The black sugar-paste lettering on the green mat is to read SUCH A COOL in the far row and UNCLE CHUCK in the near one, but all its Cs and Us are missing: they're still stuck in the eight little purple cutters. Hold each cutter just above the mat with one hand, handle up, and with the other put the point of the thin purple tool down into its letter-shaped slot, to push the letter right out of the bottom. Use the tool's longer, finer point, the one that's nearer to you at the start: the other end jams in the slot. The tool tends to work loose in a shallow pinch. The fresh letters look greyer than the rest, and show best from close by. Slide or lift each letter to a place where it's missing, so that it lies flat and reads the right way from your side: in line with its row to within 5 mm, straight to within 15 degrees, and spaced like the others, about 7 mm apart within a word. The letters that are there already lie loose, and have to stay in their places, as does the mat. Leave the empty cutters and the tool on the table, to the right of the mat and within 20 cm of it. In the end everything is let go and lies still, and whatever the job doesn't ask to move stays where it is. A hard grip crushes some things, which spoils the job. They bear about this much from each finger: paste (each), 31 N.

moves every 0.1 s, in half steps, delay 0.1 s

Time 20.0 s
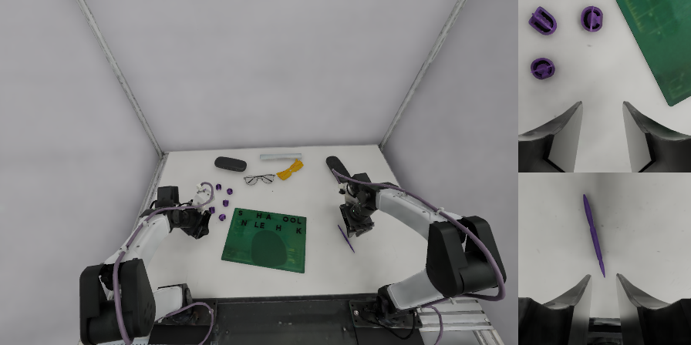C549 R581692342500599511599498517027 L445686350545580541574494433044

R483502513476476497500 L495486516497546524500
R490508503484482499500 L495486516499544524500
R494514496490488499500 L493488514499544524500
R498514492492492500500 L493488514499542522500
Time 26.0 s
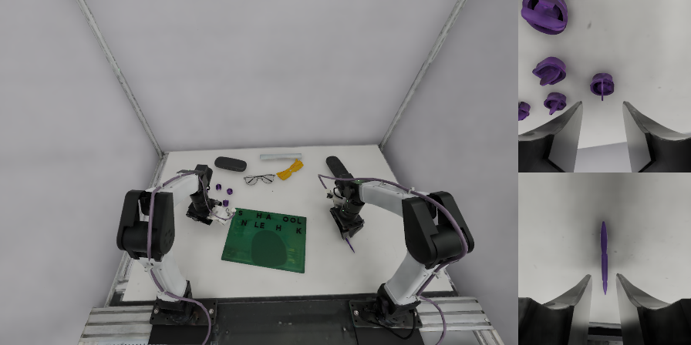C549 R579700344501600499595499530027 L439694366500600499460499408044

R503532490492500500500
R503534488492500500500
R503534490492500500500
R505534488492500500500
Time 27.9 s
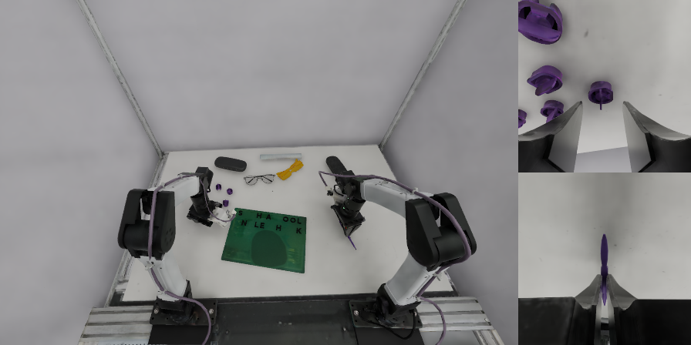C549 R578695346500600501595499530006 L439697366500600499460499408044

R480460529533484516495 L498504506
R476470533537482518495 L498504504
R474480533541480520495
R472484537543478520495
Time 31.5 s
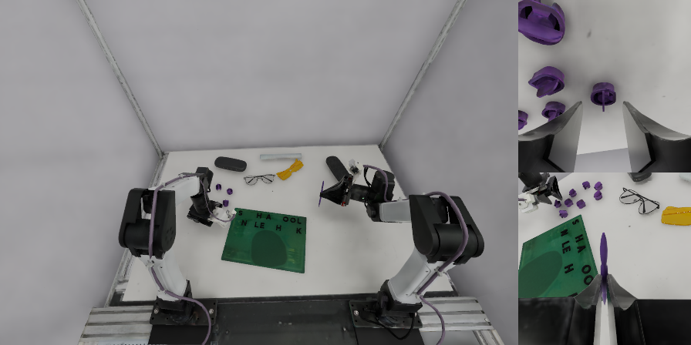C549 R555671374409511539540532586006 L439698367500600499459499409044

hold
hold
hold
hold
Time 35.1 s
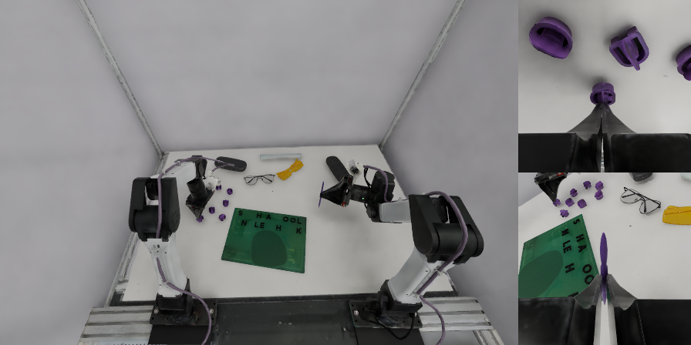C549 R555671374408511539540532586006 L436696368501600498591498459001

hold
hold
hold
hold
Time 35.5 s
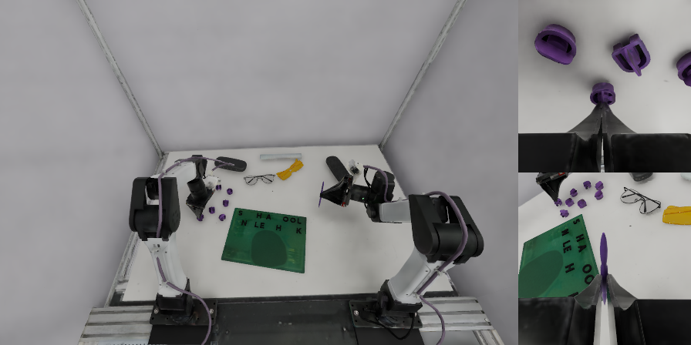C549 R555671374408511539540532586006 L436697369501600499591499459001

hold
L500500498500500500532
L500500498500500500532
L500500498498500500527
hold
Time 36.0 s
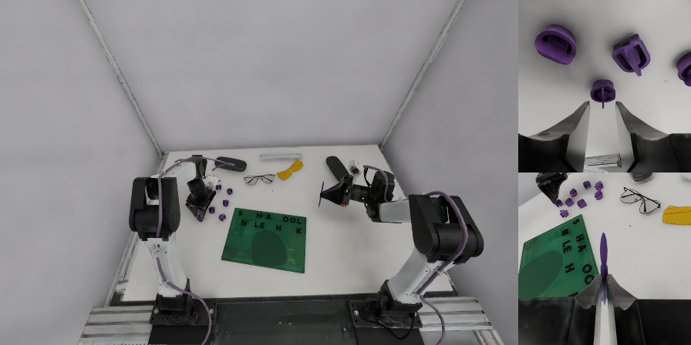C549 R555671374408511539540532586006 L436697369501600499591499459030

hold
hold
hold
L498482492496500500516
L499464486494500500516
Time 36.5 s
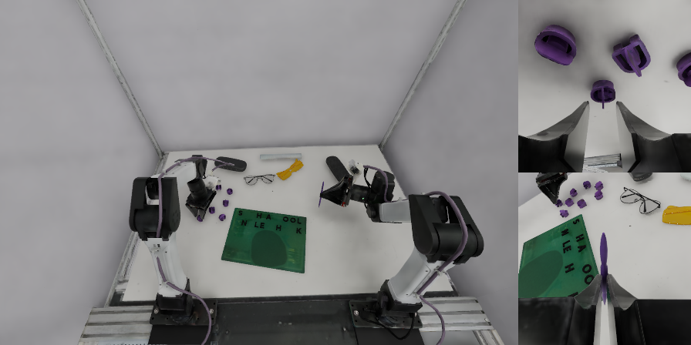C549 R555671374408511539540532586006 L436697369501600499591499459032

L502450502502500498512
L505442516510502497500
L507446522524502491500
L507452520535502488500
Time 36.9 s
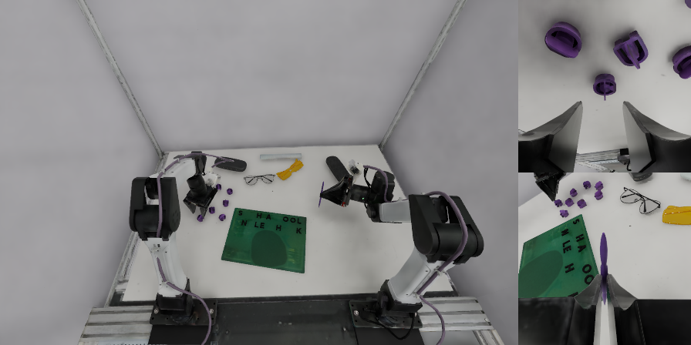C549 R555671374408511539540532586006 L437693371501600500591499459045

L505458512547502482500
L504468502553502479500
L506480502555504477500
L507484512559506477500
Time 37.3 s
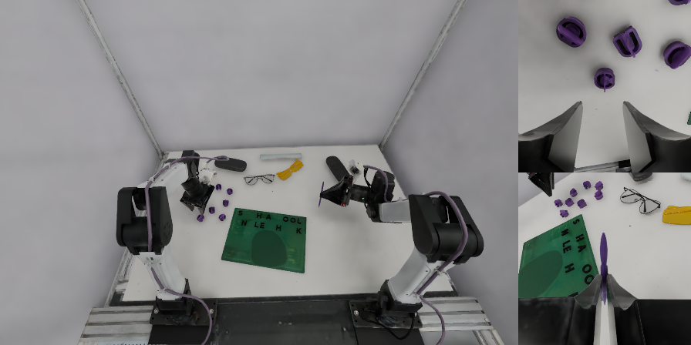C549 R555671374408511539540532586006 L436688370508598516592499461045

L509484521563508477500
L511482523565508477500
L511478525567508478500
L511474527569508478500
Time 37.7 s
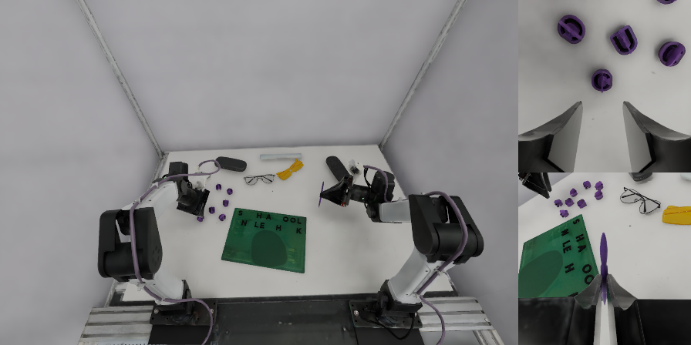C549 R555671374408511539540532586006 L436688367517591538593499462045

L509474524569508480500
L507476518567508482500
L505484516559506485500
L503490514551506489500
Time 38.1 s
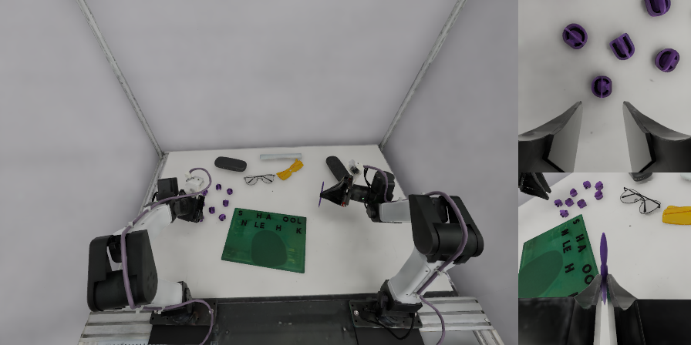C549 R555671374408511539540532586006 L435689365525577559593499463045

L505502516538506494500
L507510516528506495500
L509512517522506499500
L509510513516506499500
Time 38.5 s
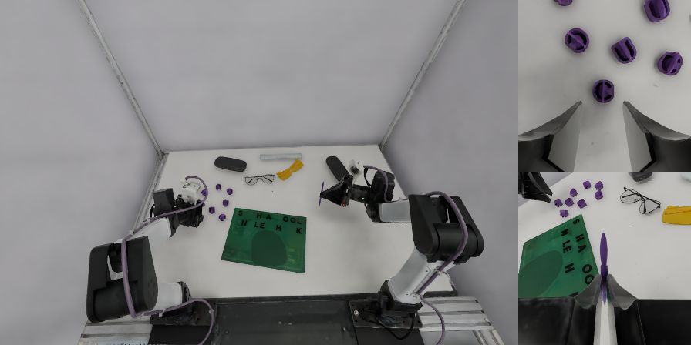C549 R555671374408511539540532586006 L435691365527568569593501463045

L508516504510504499500
L508514498508504498500
L508518496506504498500
L510520493504504496500
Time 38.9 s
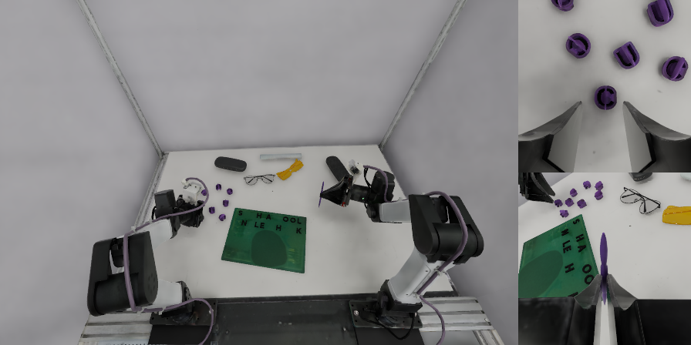C549 R555671374408511539540532586006 L435693366527566570593502462045

L510522493504504496500
L510518493504504496500
L508512492504504498500
L508506494506504498500
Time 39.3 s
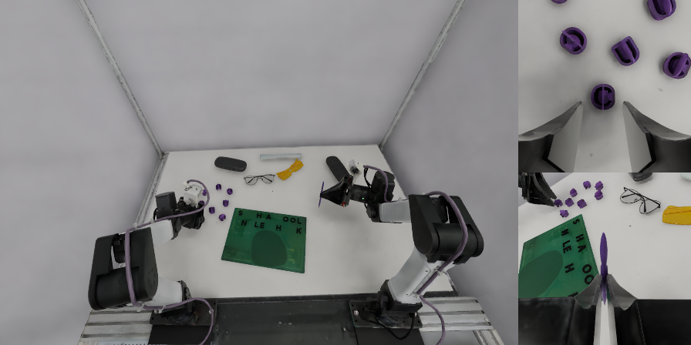C549 R555671374408511539540532586006 L435696366528567569592501462045

L506504496506504498500
L508504496506504498500
L508504496506504498500
L508504494506504498500
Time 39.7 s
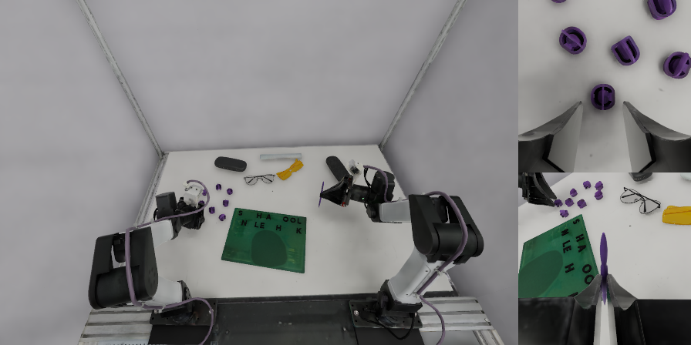C549 R555671374408511539540532586006 L435696366528567569592501462045

L506502496
L504498500
L502494504
L500494504
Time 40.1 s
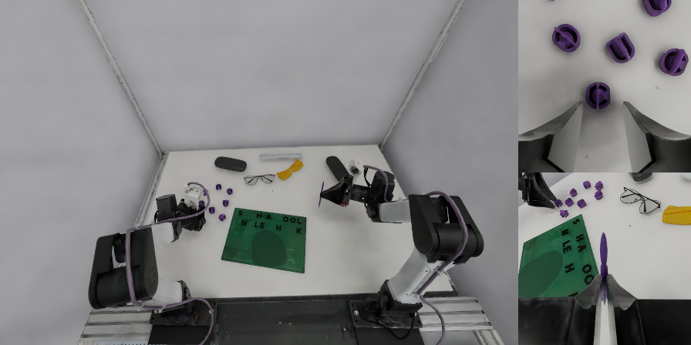C549 R555671374408511539540532586006 L436697365530565570592500461045

hold
hold
hold
L498500498500498500460
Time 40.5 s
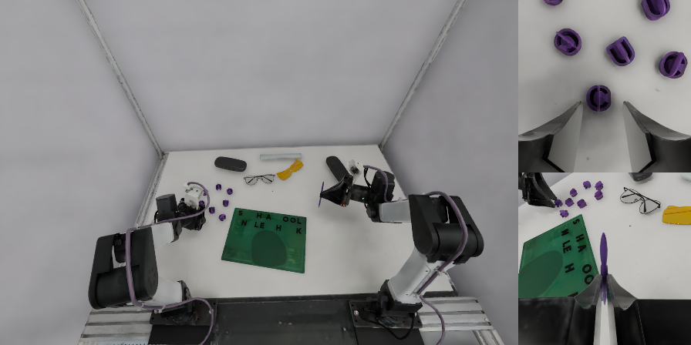C549 R555671374408511539540532586006 L436696365530565570592500460045

L498500498500498500460
L498500498500498500466
hold
hold
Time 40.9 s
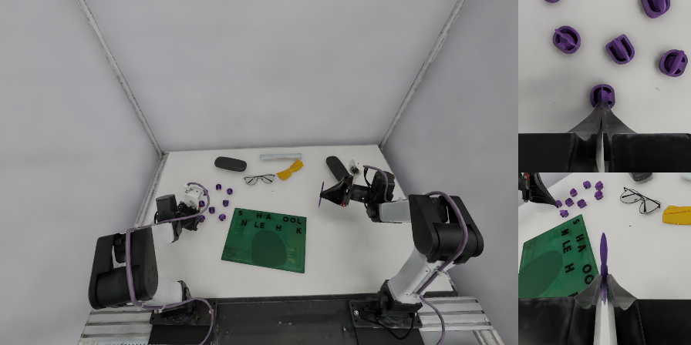C549 R555671374408511539540532586006 L436697365530565570592500461001

hold
hold
L501486490494500500500
L503474482488500499500
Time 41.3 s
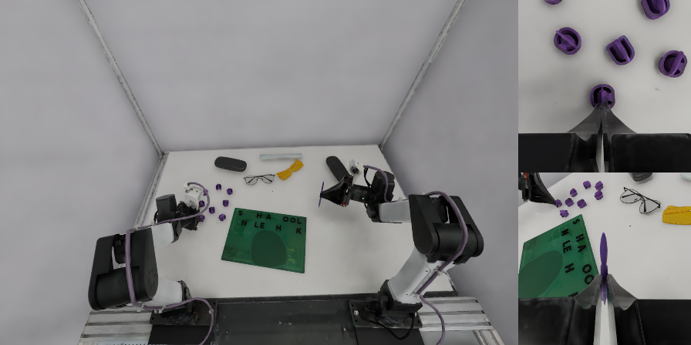C549 R555671374408511539540532586006 L436696365530564570592501461001

L494448492492494500500
L485426509498486500500
L483436519500486502500
L511454515500482502500
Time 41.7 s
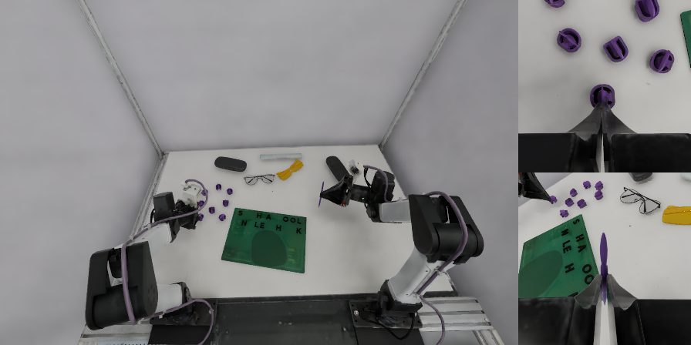C549 R555671374408511539540532586006 L436689364529564571592500462001

L544474502496482502500
L574486494494482500500
L589492491496484500500
L581504484494482500500
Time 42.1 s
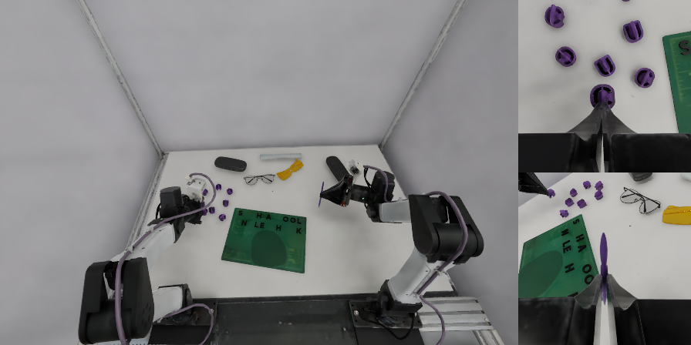C549 R555671374408511539540532586006 L444683365526563573594502465001

L547514486492480502500
L545512488494480502500
L550506493498480502500
L575504490500484502500
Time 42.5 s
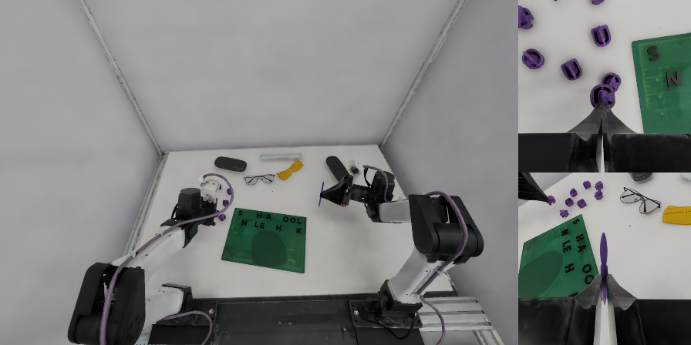C549 R555671374408511539540532586006 L455684363524564573595501469001

L556504493500488502500
L552504497500484502500
L554506501500482502500
L574504498500484502500
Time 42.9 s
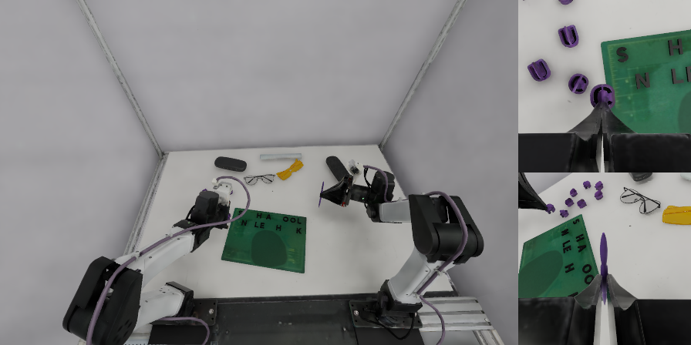C549 R555671374408511539540532586006 L466685359523565572595500469001

L564494503504488500500
L563480515508484498500
L567474520510482499500
L589474515508486500500
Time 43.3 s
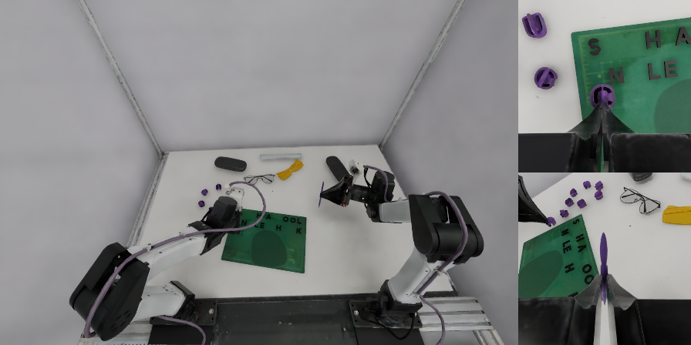C549 R555671374408511539540532586006 L475688356521568570596500470001

L569480514506488500500
L563482511506486500500
L562488507504484502500
L584490500504486504500
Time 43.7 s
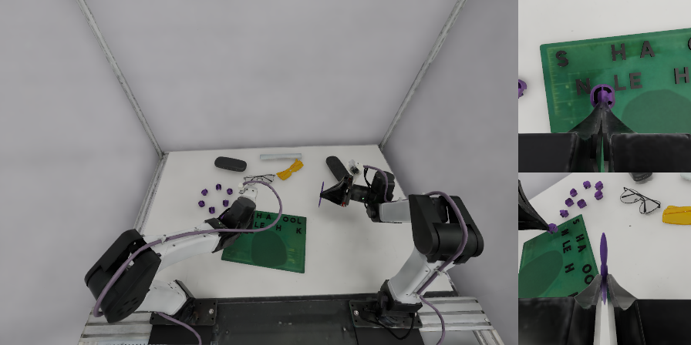C549 R555671374408511539540532586006 L487686356521566572596500472001

L566492500504488504500
R482498503502504498495 L562492501504486504500
R462496506506508498495 L560492501504484506500
R445494509508512496495 L580490498504486506500
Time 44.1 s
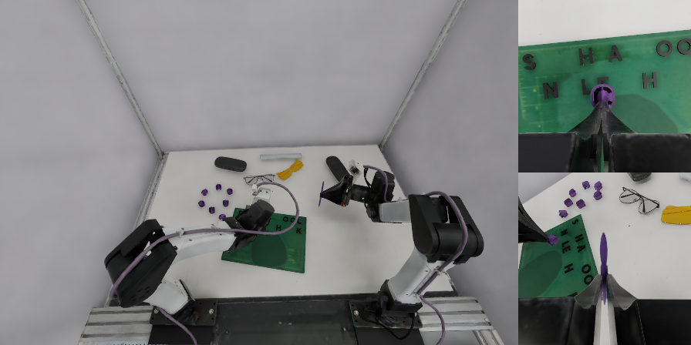C549 R555671374409511540541532585006 L498687354521566572596499473001

R424490498510506499495 L593492493504488506500
R418486494512504499495 L587494493504488506500
R412482489514502499495 L584494496506488506500
R432482492512502501495 L562494499506488506500
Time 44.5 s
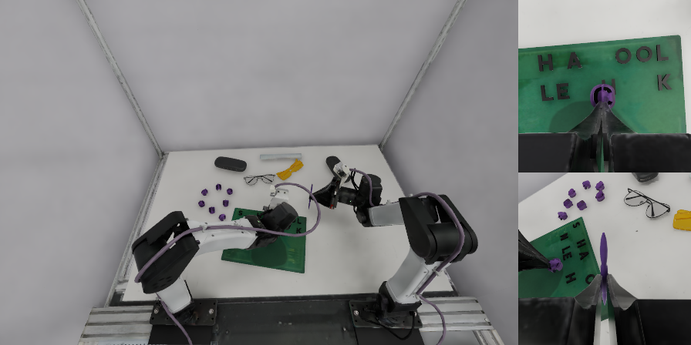C549 R544673372409512540542529586006 L514686352520567572596499473001

R438480491512500501495 L558494501506490504500
R447480489512500503495 L552496501506492504500
R449482487512500503495 L556496503508492502500
R455484486510498503495 L548496501508494502500
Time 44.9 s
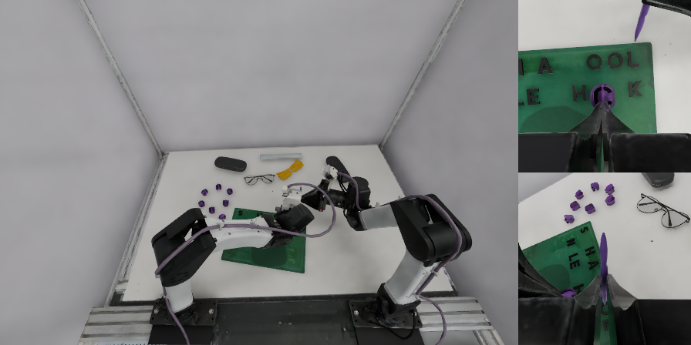C549 R534673370408512539540526588006 L523686352520566572597498475001

R473494487508500502495 L526510501508494504500
R487502487506502502495 L508516502506494506500
R493508486 L502520506506492506500
R493506488 L504518506506494506500
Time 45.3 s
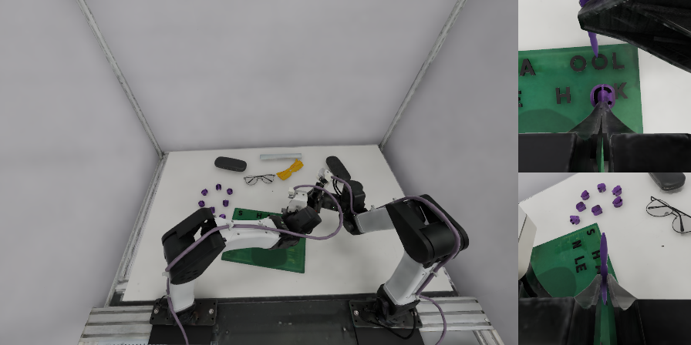C549 R530673367408511538540524589006 L527687351521566572597497474001

R491502489 L502518506508494506500
R491500489502500502495 L500518504508494506500
R491502489 L498520504508494506500
R491506487 L496524502506494508500
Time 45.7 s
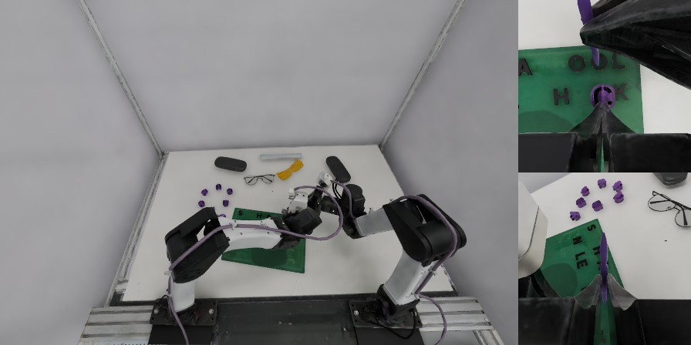C549 R530675366408511538540524588006 L528689352520566572597497475001

R491506487500498502495 L494528500505494510500
R490502491 L492526500505494510500
R492494496 L492520500506494508500
R492490498 L492514500506496508500
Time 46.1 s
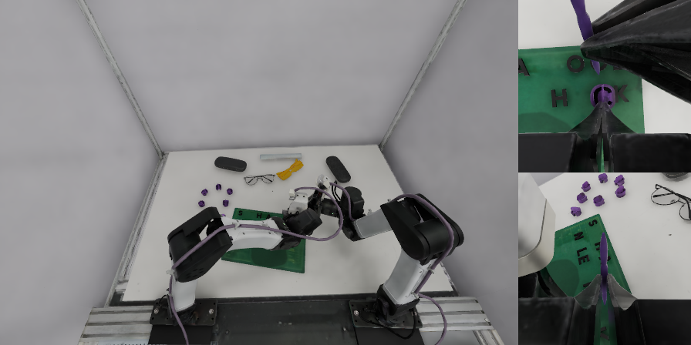C549 R530678364408512538540525588006 L528691352520566572597498475001

R492490498 L492514500506496508500
R492490498 L492514500506496508500
R492490498 L492514500506496508500
R492492498 L492514498506496508500
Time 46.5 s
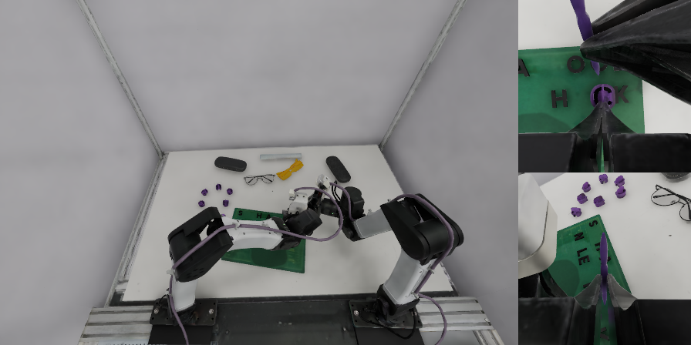C549 R529677364408512538540525588006 L528691352519566573597498476001

R494494498 L494512496504496506500
R498496500 L496506498
hold
L498498502
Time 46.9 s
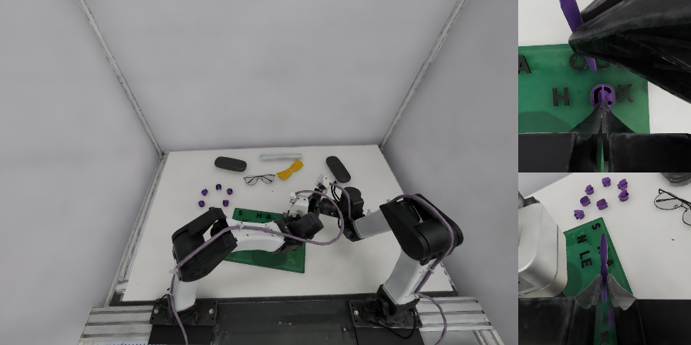C549 R528676364408511537539524589006 L527693351516565574597502477001

hold
hold
hold
R499506490502502500495 L502506500
R495510482504502502495 L504512502498502498500
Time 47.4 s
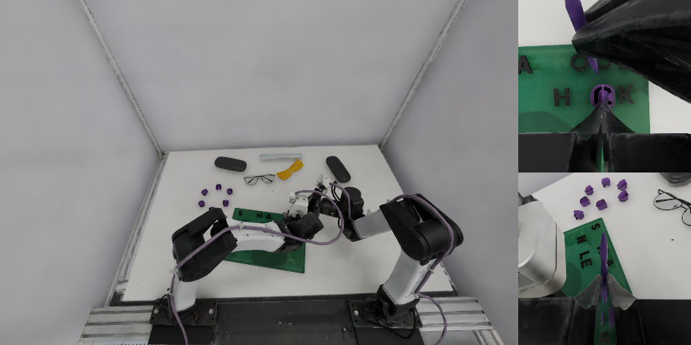C549 R529676364408511538539524589006 L527693351516564575597502478001

R493510482 L504514502
R491508483508500502495 L504512502
R495502490508500502495 L504508500
R495502488510500503495 L504504500
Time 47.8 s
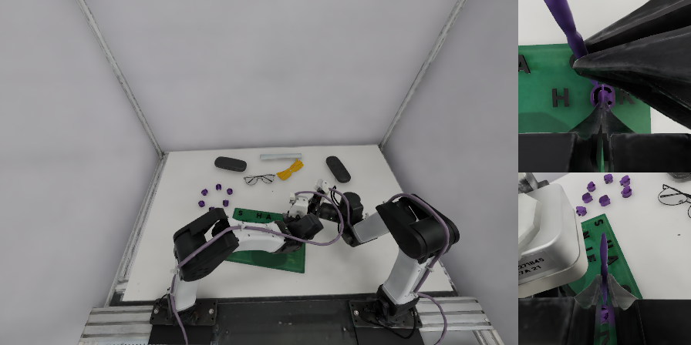C549 R528679361408510538539524589006 L527694352516564575597502478001

R495502488508500502495 L504504500
R494506492 L502504500
R496510496502502500495 L502504500
R498508500 L502504500
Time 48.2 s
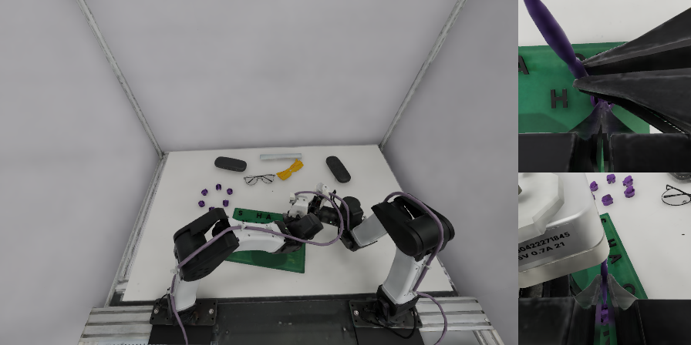C549 R527680359408508538539522589006 L528694352516564575597501478001

R500504500 L502504498
hold
hold
hold
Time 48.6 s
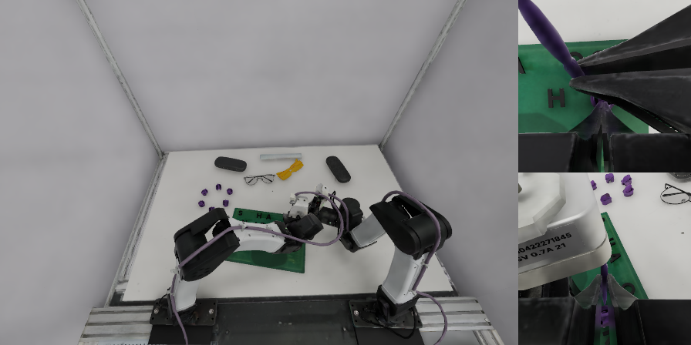C549 R527681359408508539540522589006 L528695351517565574597501477001

hold
R500508500498498500495
R500514498496498500495
R500518498494498500495
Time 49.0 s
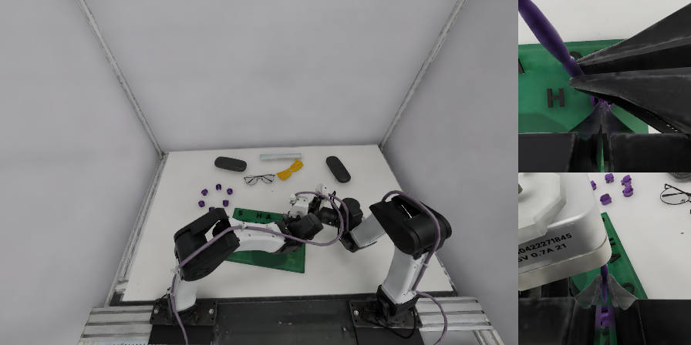C549 R527681359408509539540522589006 L528695351517565574597500477001

R500516498494500500495
R500514498494500498495
R500518498494498498495
R500524498494498498495
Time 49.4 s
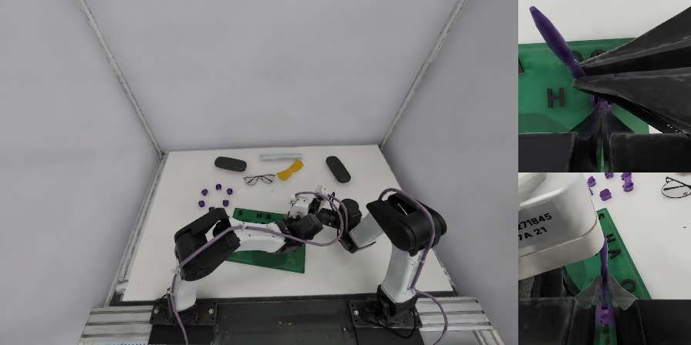C549 R527683359408509539540524589006 L528695351517565574597501477001

R500528498494498498495
R500530498494500498495 L500494502
R502530498494500496495 L502490502
R504534496492500494495 L502488504
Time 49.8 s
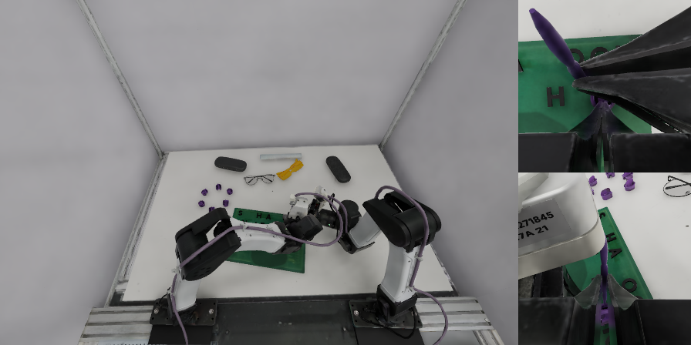C549 R527684358408508538539524589006 L528696351517566573597502476001

R504540494486500491495 L502488504
R506544492484502491495 L502488504
R509550490483502489495 L504488502
R509556488481502489495 L504490502
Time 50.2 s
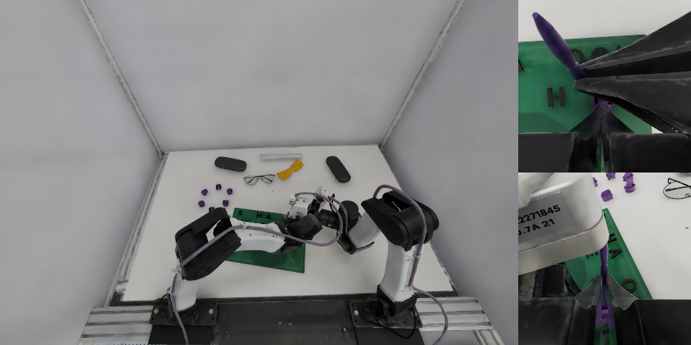C549 R527684358408507538539523589006 L527696351517566573597502477001

R509558488479502487495 L502490504
R511564487475502487495 L504486506
R511570485473502485495 L504482506504498496500
R513572483471502484495 L506478506504500494500
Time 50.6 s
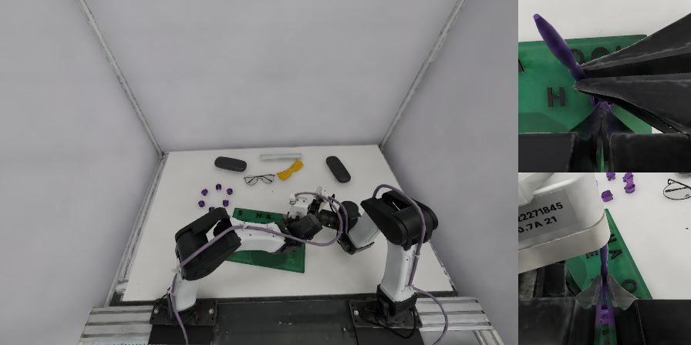C549 R527684358408507538539523589006 L527696351517566573597502477001

R513576481469502484495 L506478506504500496500
R515582479467502482495 L506480506504498496500
R515584479467502482495 L506478506504500494500
R515586477465502482495 L506480506504500496500
R515588477465502482495 L506480506504498496500
R515590477465502482495 L506480504504500496500
R515592475463502480495 L506480506504500496500
R500500500500500500495 L500500500500500500500
L500500500
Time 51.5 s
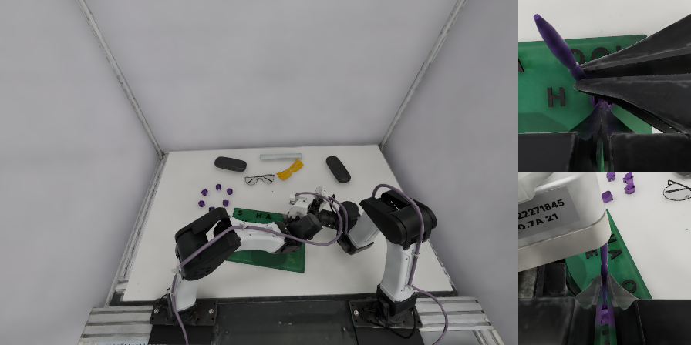C549 R527684358408506538538523590006 L527696351517566573597502477001

hold
R500508498
R500494498494500496495
R500478500492500496495
